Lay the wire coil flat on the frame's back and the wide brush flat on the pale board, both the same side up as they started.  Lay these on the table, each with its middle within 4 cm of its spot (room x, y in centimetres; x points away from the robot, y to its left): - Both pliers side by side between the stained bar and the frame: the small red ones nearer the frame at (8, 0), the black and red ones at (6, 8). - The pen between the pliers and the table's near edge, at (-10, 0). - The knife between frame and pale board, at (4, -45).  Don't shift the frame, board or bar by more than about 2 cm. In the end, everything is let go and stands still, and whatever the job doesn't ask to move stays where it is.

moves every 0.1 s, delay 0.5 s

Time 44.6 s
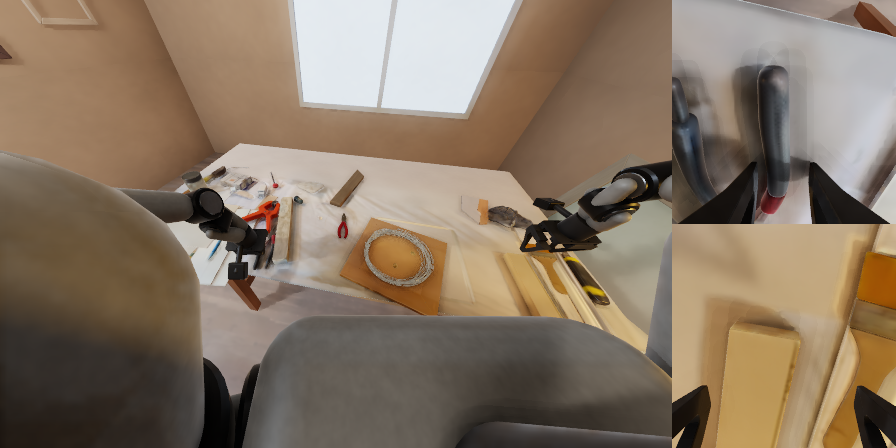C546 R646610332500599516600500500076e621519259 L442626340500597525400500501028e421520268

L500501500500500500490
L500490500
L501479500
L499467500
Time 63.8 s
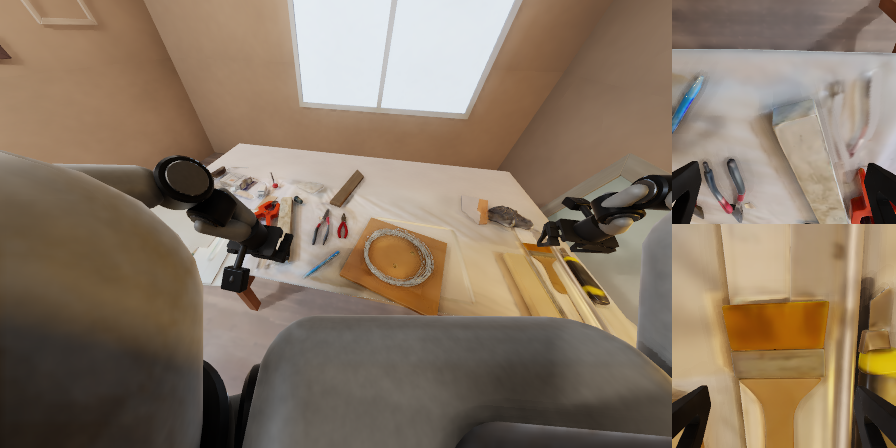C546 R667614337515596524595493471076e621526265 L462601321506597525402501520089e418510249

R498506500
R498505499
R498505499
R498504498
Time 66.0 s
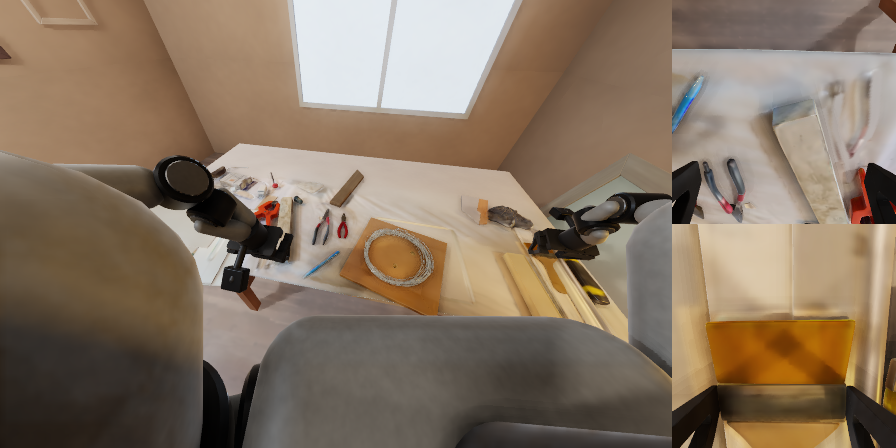C546 R668623338515596525596492471066e621533268 L462601321506597525402501520089e418510249

R506465501
R505473502
R502484501
R501490500
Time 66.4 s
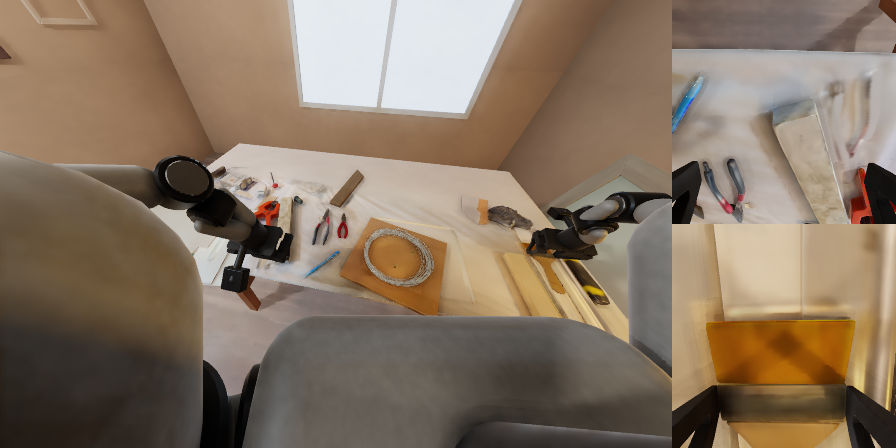C546 R665623338513596524596494472066e621532268 L462601321506597525402501520089e418510249

R502491500
R503491500
R503491499
R503491499
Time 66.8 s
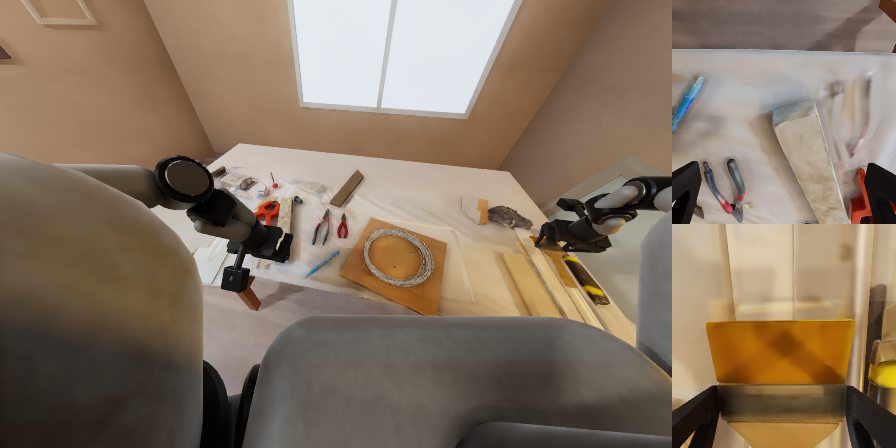C546 R666615338514596524596493472066e621528266 L462601321506597525402501520089e418510249

R502493501
R500496501
hold
hold
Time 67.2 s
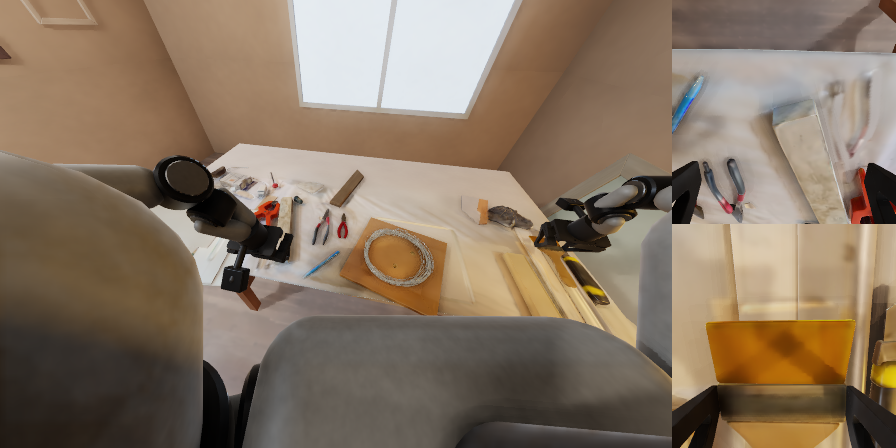C546 R666614338513596524596494472066e621528266 L462601321506597525402501520089e418510249

hold
hold
R492499494
R484499488500499501490
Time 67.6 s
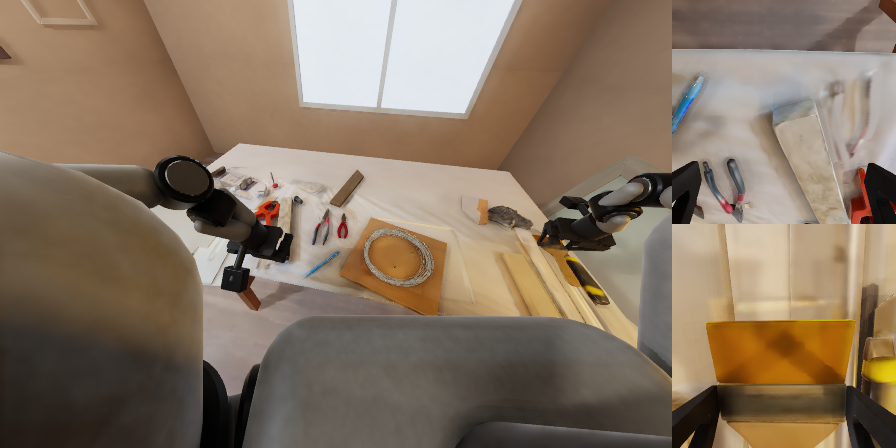C546 R666613338514596524596493472066e621526265 L462601321506597525402501520089e418510249

R474499478500497501490
R467497471501497501490
R466494471502498501490
R470493473502498500490
R477499479502498500490
R482505485
R490511491
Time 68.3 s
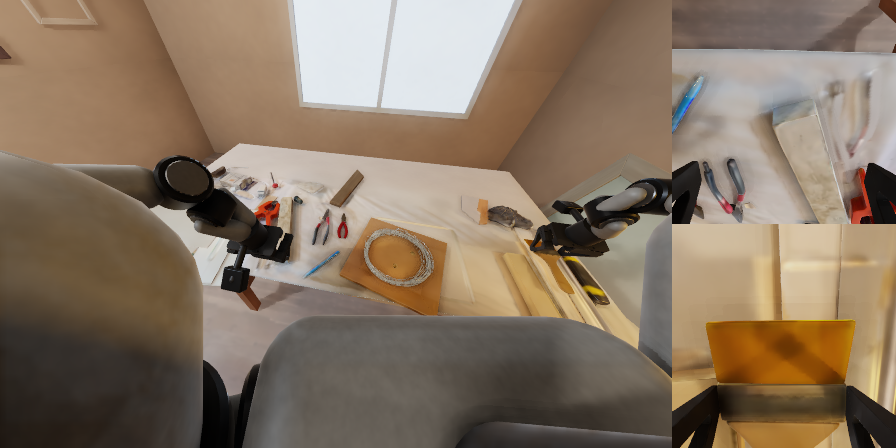C546 R655614332509597524597497475066e621521259 L462601321506597525402501520089e418510249

R495514495501499500490
R499513499
R499513499
R500511499
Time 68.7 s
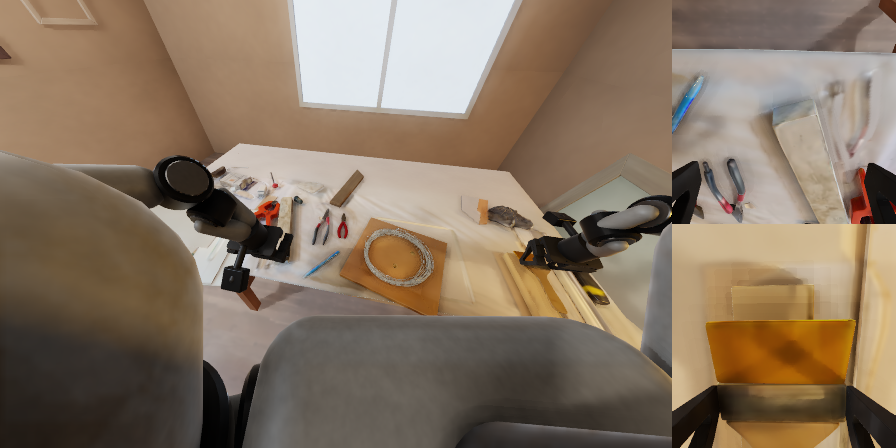C546 R642613322505597526598500479066e620514250 L462601321506597525402501520089e418510249

R501509500
R501506500500500499515
R501504500500500499515
R501503501500500500513
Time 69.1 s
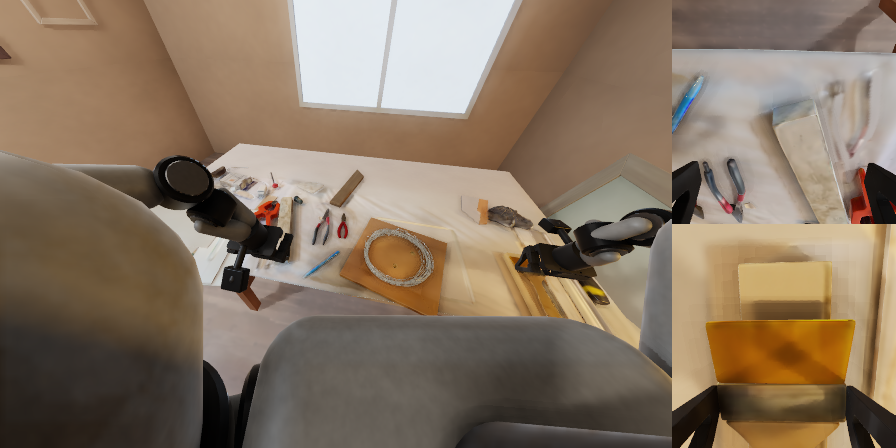C546 R639617320505596527598500479066e620514249 L462601321506597525402501520089e418510249

R501502501
R501502500
hold
hold
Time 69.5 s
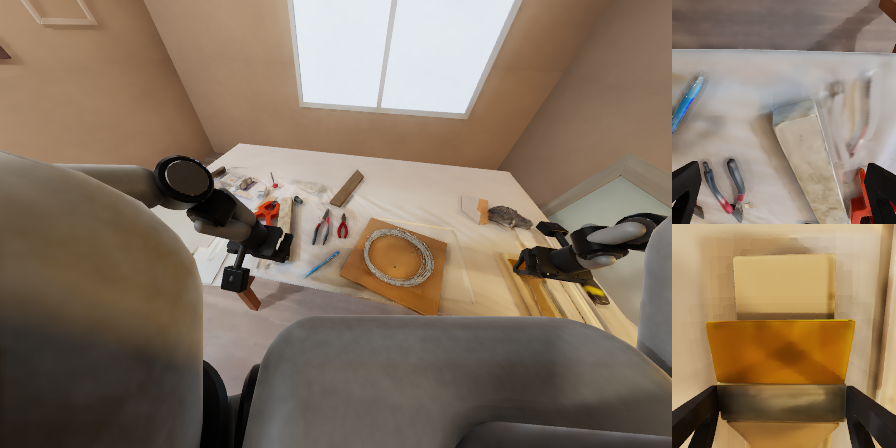C546 R639619319505596527598501479071e620514249 L462601321506597525402501520089e418510249

hold
hold
hold
hold
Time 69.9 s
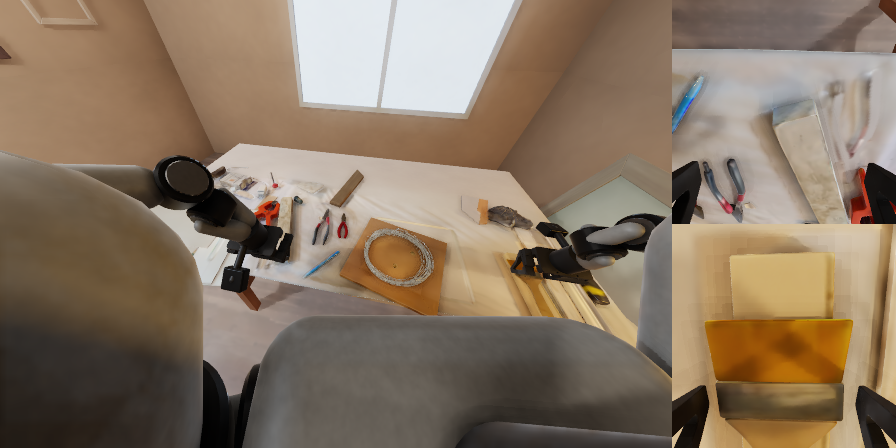C546 R640620319505596526598500479078e620515250 L462601321506597525402501520089e418510249

R500490500
R500480500
R503470499
R508463499
R519471500501502499477
R526482499501502500477
R541493497500502500488
R552498495499503500500
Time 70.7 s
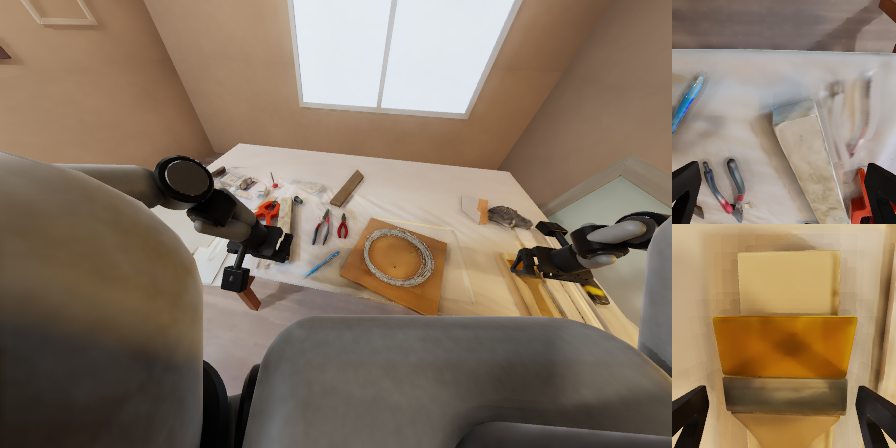C546 R639618319505597525598500480078e620514249 L462601321506597525402501520089e418510249

R557503493498504500500
R553506495498502501500
R541506496499502501500
R531505496
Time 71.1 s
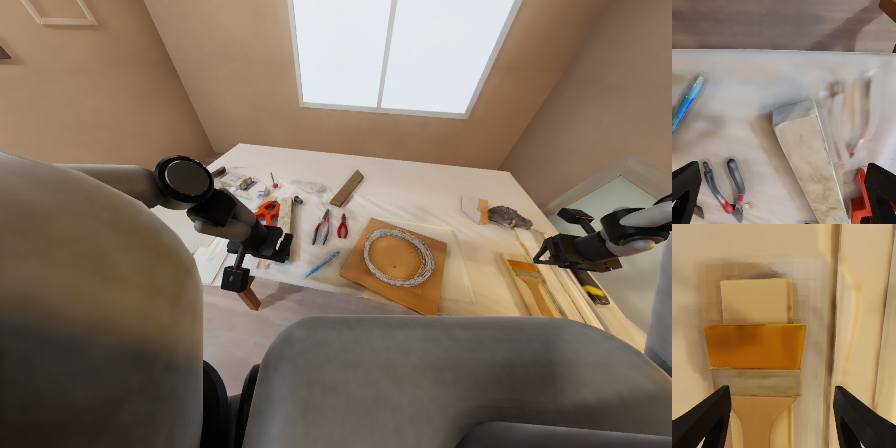C546 R647608320506596528598501479054e619511247 L462601321506597525402501520089e418510249

R519504498
R512503499
R504502498
hold
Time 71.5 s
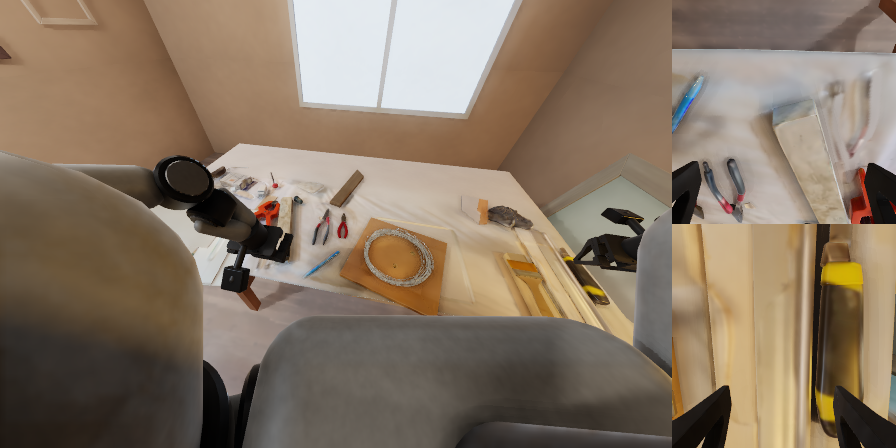C546 R672607318509596528597498474054e621515252 L462601321506597525402501520089e418510249

R498500499
R498500499
R498500499
hold
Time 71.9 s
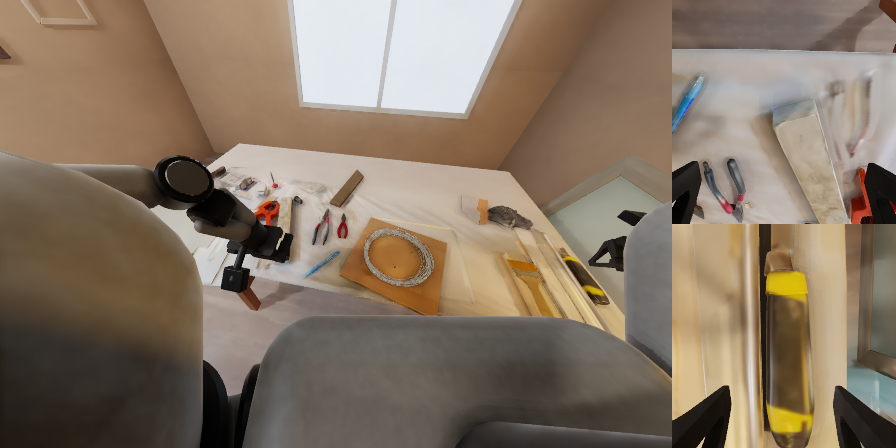C546 R680608318509596527596499474054e622518255 L462601321506597525402501520089e418510249

hold
hold
R500510502499502501500
R502520504499504501500
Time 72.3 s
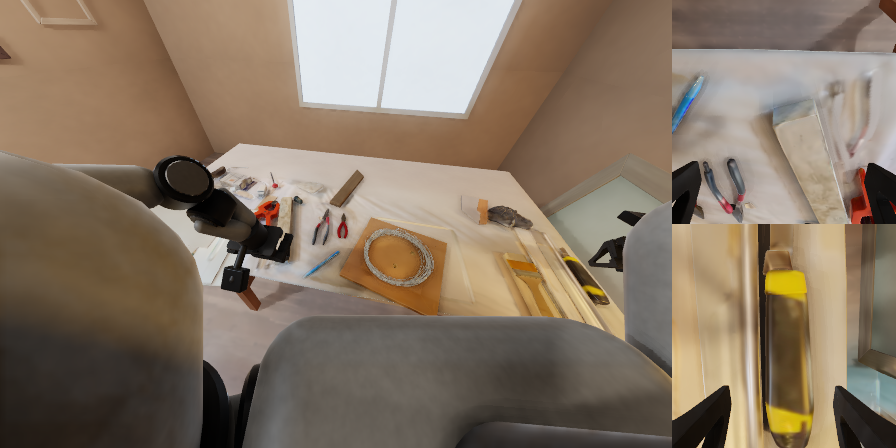C546 R680608318509596527596499474054e622519255 L462601321506597525402501520089e418510249

R500527504499503501500
R499528502499502501500
R501520502
R501514502
R501509502
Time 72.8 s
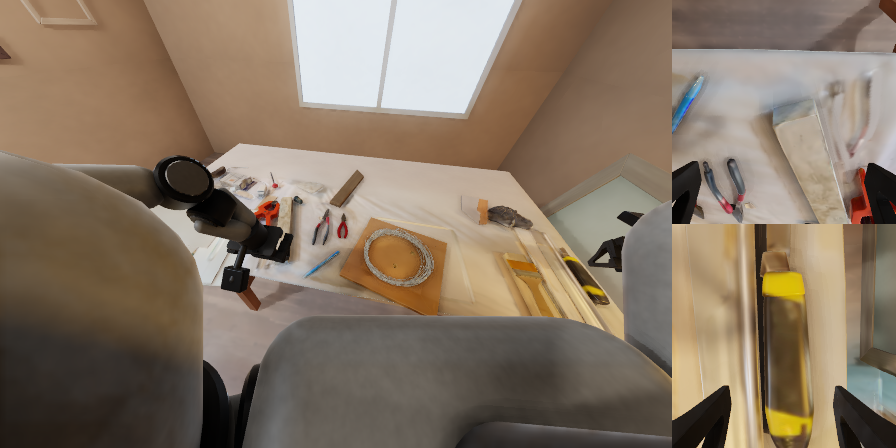C546 R681610319508596526596500472054e622520257 L462601321506597525402501520089e418510249

R501507502
R501505501
R501503501
R501503501
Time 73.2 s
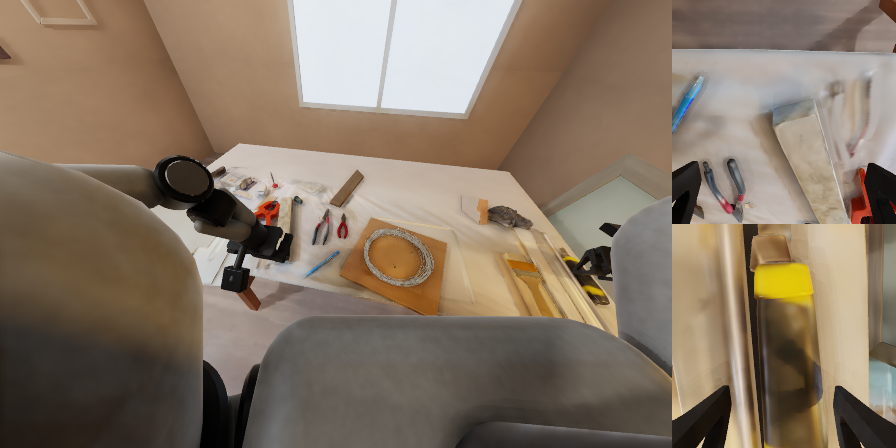C546 R681620319507597524595501469054e623526260 L462601321506597525402501520089e418510249

R501502501
R500502501
R500502501
R500502501
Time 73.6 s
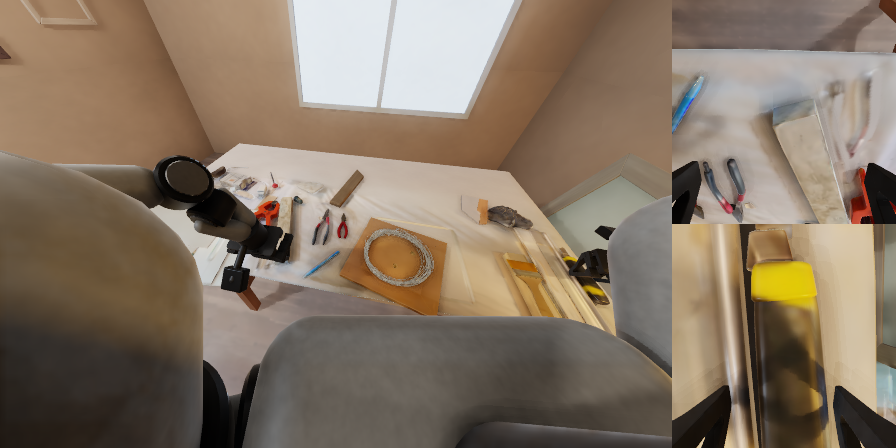C546 R681623319507597525595501469054e623528261 L462601321506597525402501520089e418510249

hold
hold
hold
hold
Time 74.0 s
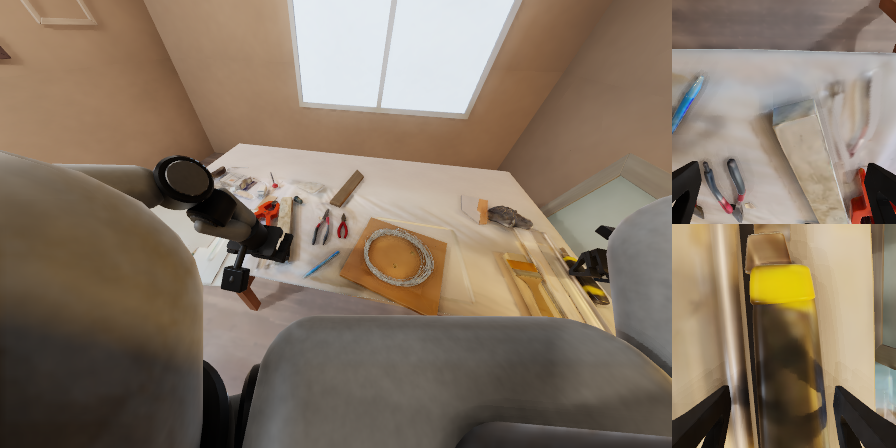C546 R681623319508597525595501469054e623528261 L462601321506597525402501520089e418510249

hold
R500499501
R501497501
R500498500500500500460
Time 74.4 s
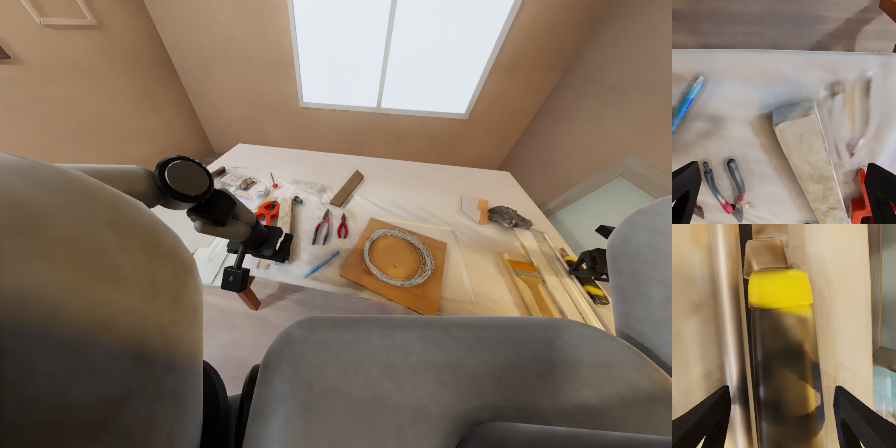C546 R681623319508596526595500469054e623528261 L462601321506597525402501520089e418510249

R500498500500501500460
R501498499500500500460
R500498499500500500467
R500498499499500500467
R501498499499500500467
R500488500
R499479500
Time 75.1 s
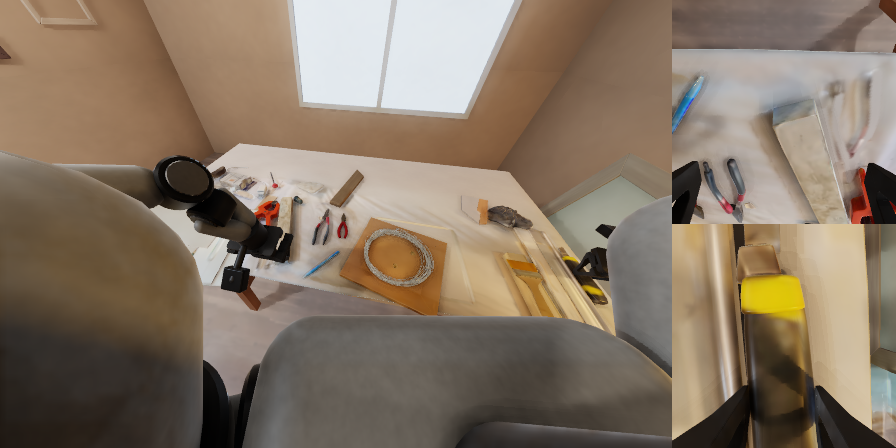C546 R681622320509596526595500469034e623528261 L462601321506597525402501520089e418510249

R501469500
R504461501
R507465499
R506473500
R504485499
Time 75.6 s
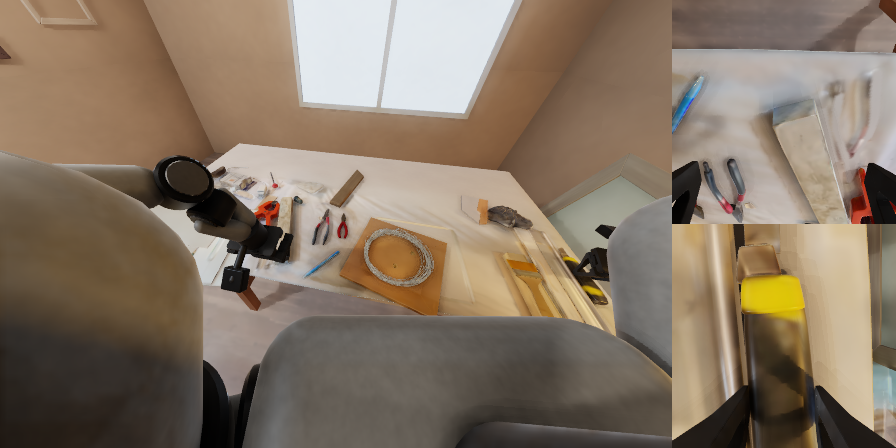C546 R680622320508597525595501469034e623528261 L462601321506597525402501520089e418510249

R503490500
R503491501
R504491500
R504491500
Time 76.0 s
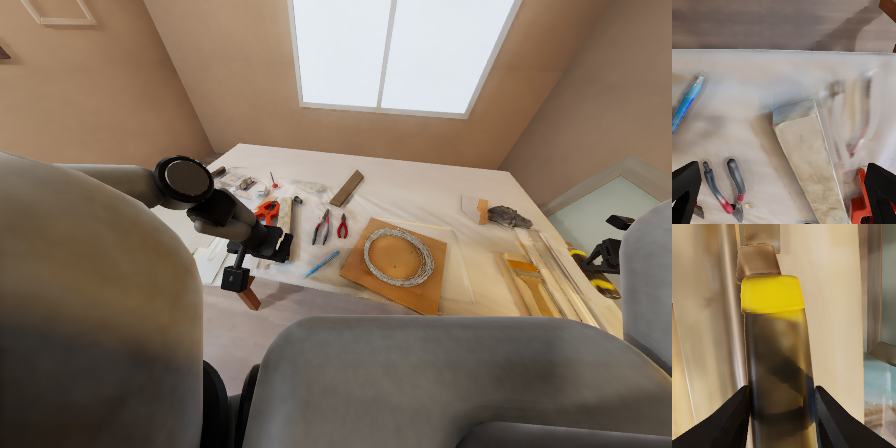C546 R680613320507597524595501469034e622523259 L462601321506597525402501520089e418510249

R504491500
R503493500
R502496500
hold
hold
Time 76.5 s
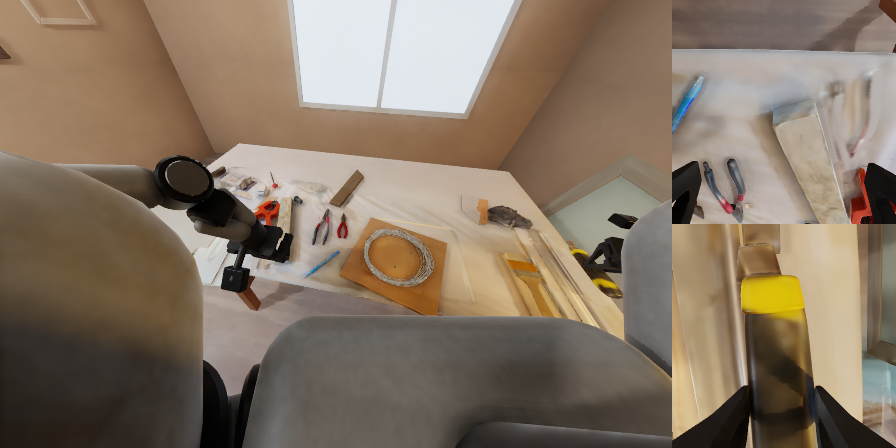C546 R679612319507597524595501469034e622522259 L462601321506597525402501520089e418510249

hold
hold
R490499500
R480499500501499500490
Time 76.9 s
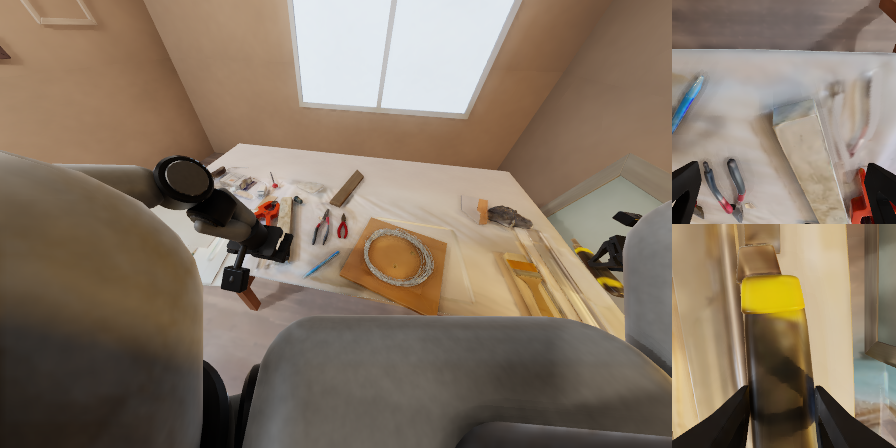C546 R680610319508597525595500469034e622522258 L462601321506597525402501520089e418510249

R464498501501497500490
R456498501501496499490
R445496503502496499490
R439495503502496499490
R436495502502495499490
R437496503502495499490
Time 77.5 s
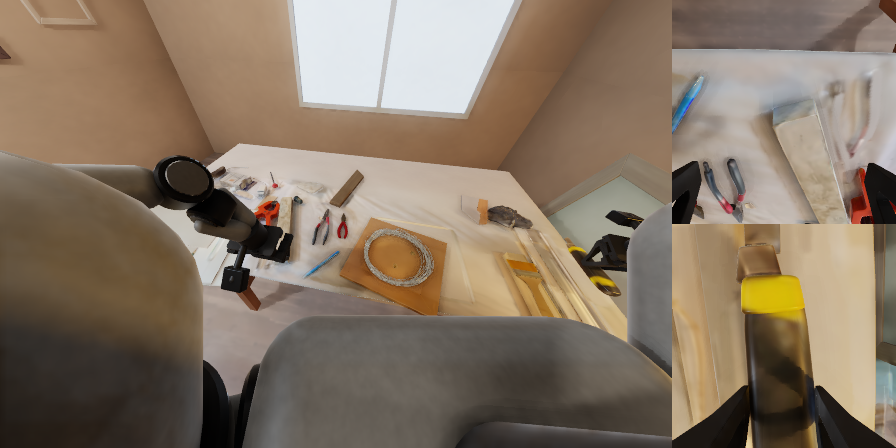C546 R674610320507597525596501470034e622519256 L462601321506597525402501520089e418510249

R438497502501496499490
R439497502501496499490
R449501502502497500490
R460505502502498500490
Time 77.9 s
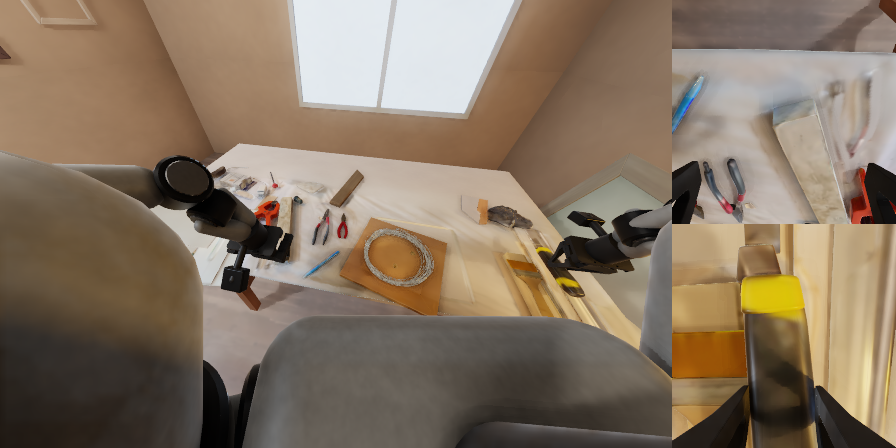C546 R649610320505597525597501477034e620512249 L462601321506597525402501520089e418510249

R474515502
R480523503501498500490
R489520507
R495514510
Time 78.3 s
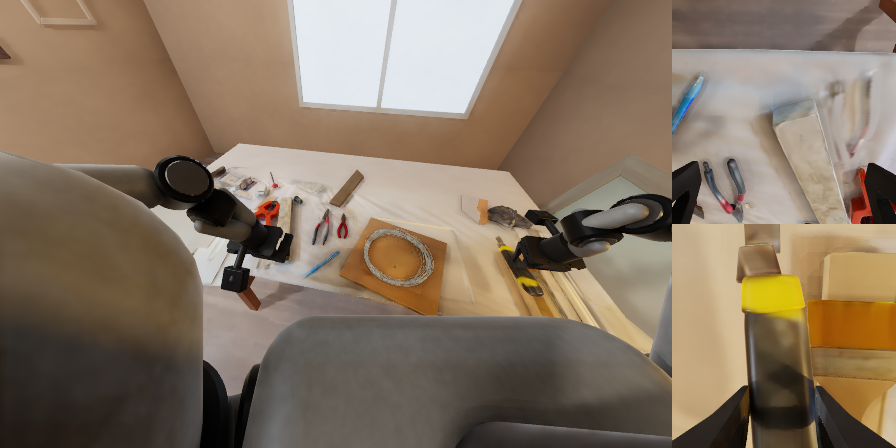C546 R626610320505596526599500483034e619510245 L462601321506597525402501520089e418510249

R499511509
R499512502
R499511499
R499510498
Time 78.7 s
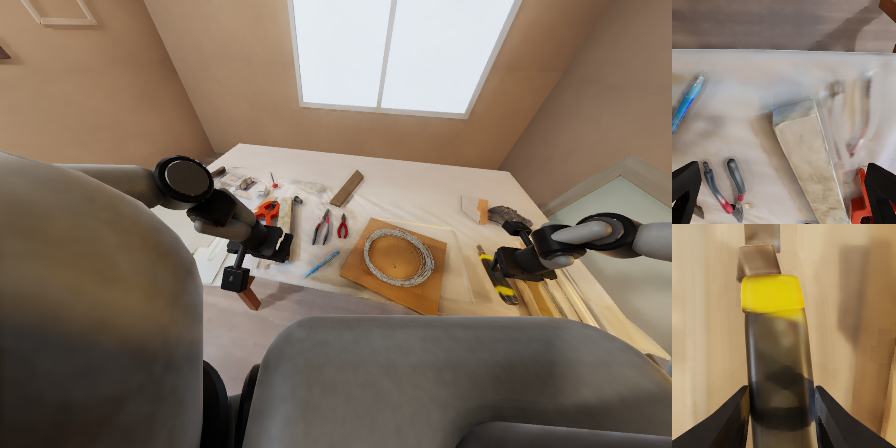C546 R614618317503597525599501485034e619512247 L462601321506597525402501520089e418510249

R499506500499501500519
R499504500499501500519
R498502500500500500516
R498501500
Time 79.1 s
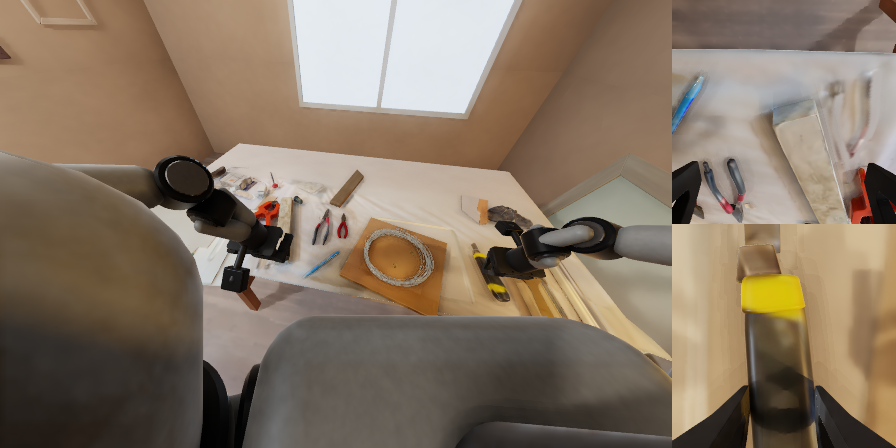C546 R614621321504596529599500486034e619514251 L462601321506597525402501520089e418510249

hold
hold
hold
hold
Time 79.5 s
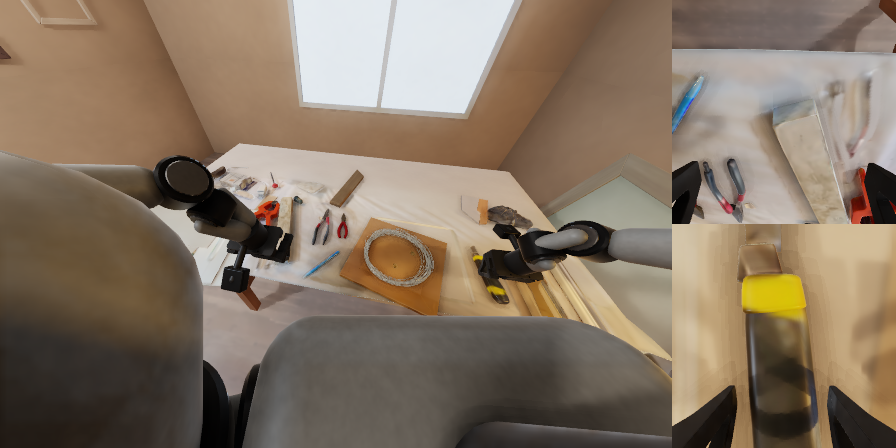C546 R614623320504596527599500486048e619515252 L462601321506597525402501520089e418510249

hold
hold
hold
R500489500
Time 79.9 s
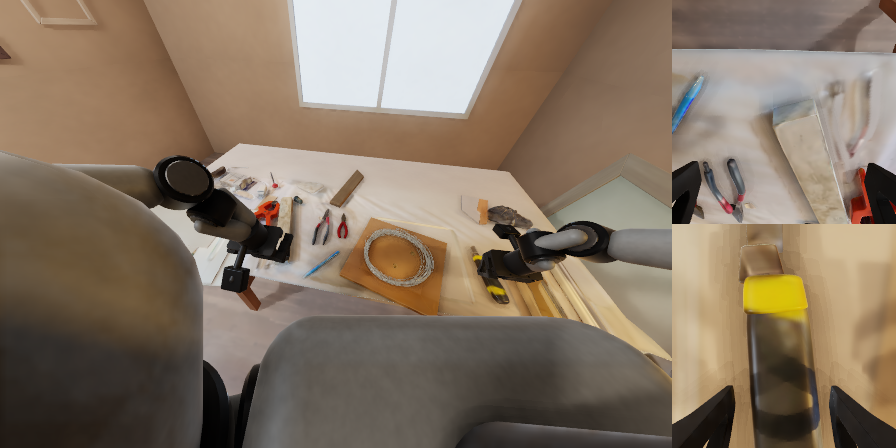C546 R614623320504596528599500486050e619515252 L462601321506597525402501520089e418510249

R500479500
R502467498
R508461496
R515464489500501500539
R519468484501501500539
R526470476500501500525
R531469471500500500506
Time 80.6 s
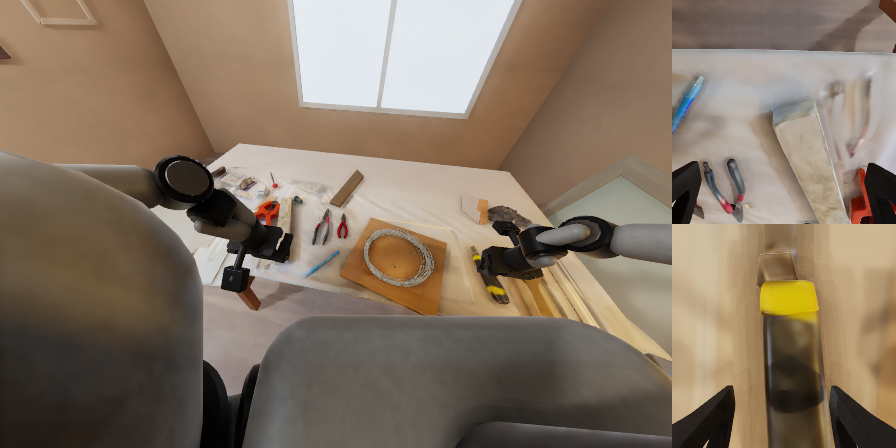C546 R612619321503596528599500487050e618513250 L462601321506597525402501520089e418510249

R529473473
R524476478
R515483485
R511487489
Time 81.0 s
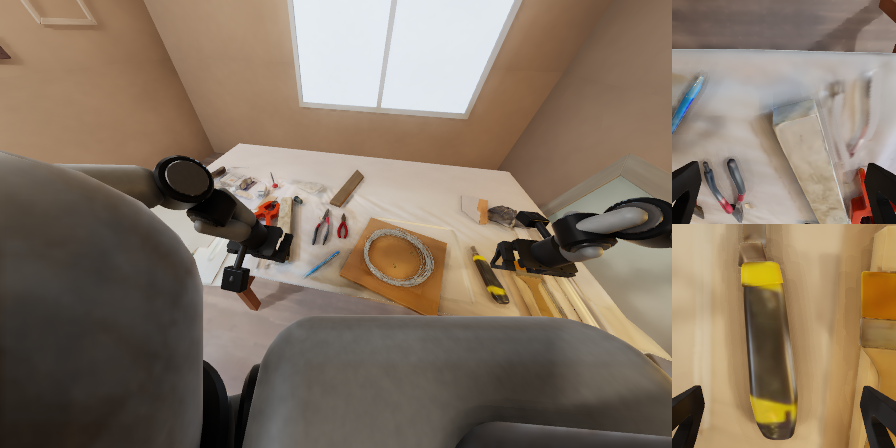C546 R618606315503596527599501486085e616507240 L462601321506597525402501520089e418510249

R505493494
R502496497
R500497499
R500497499
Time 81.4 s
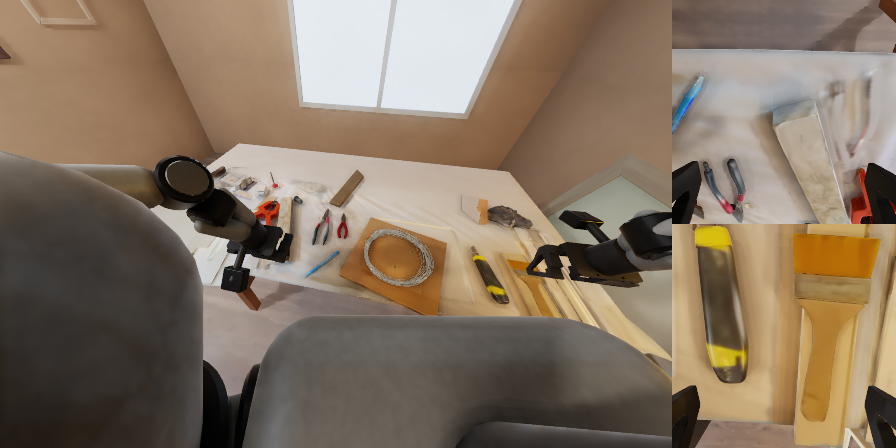C546 R628597305503596527599501486088e613504228 L462601321506597525402501520089e418510249

R500498499
R500498499
hold
hold
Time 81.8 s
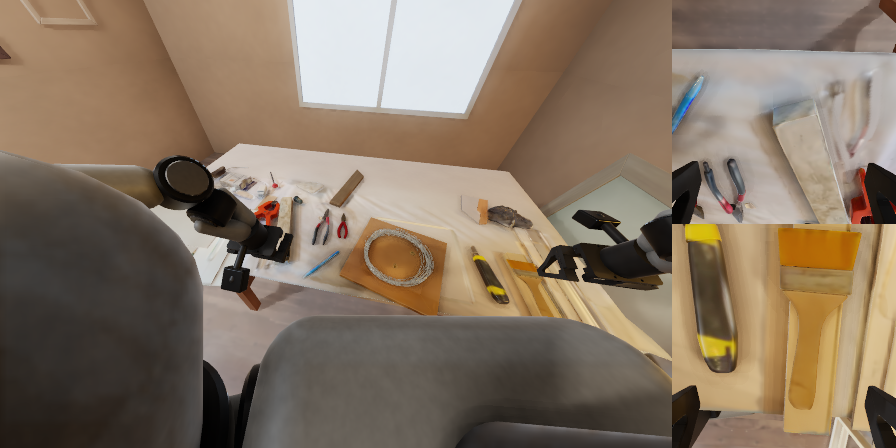C546 R630596304503596527599501486088e612503225 L462601321506597525402501520089e418510249

hold
hold
hold
hold
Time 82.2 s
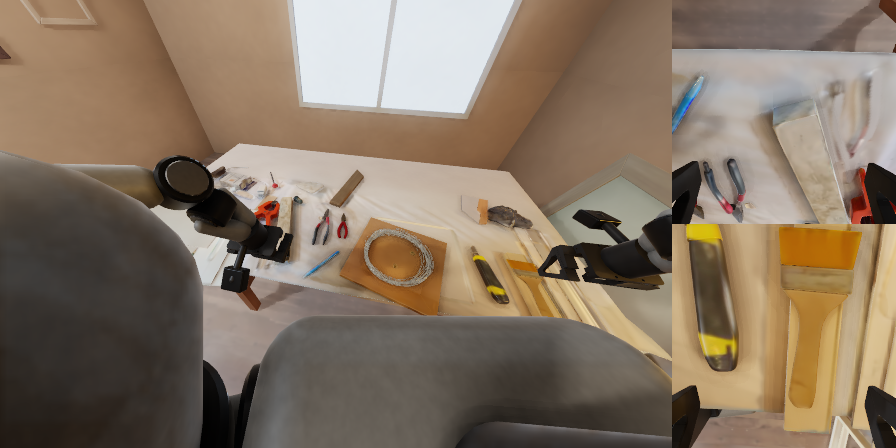C546 R629595304503596527599501486088e612503225 L462601321506597525402501520089e418510249

hold
hold
hold
hold
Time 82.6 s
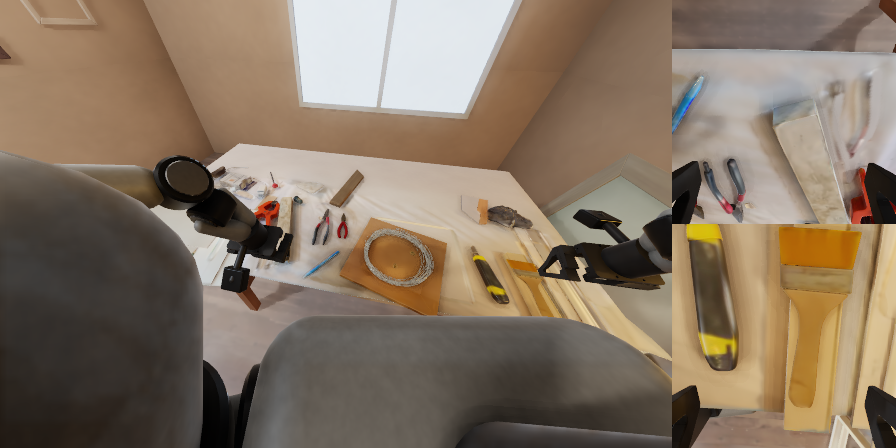C546 R630595303503596527599501486088e612503225 L462601321506597525402501520089e418510249

hold
hold
hold
hold
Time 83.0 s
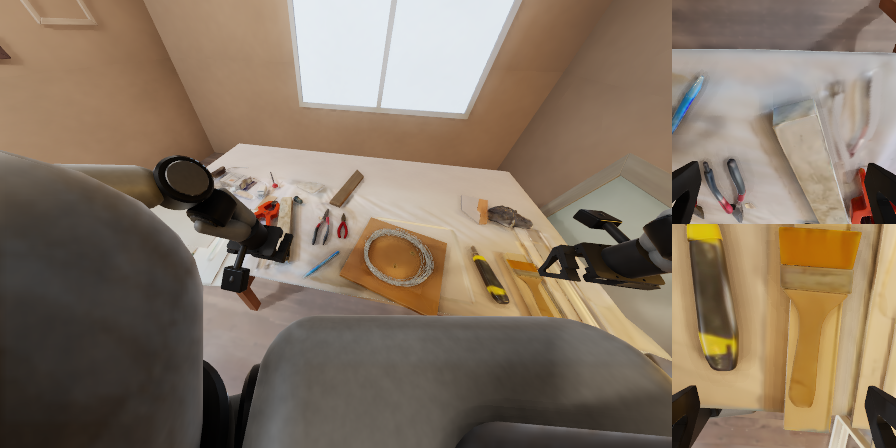C546 R630595303503596527599501486088e612503225 L462601321506597525402501520089e418510249

done
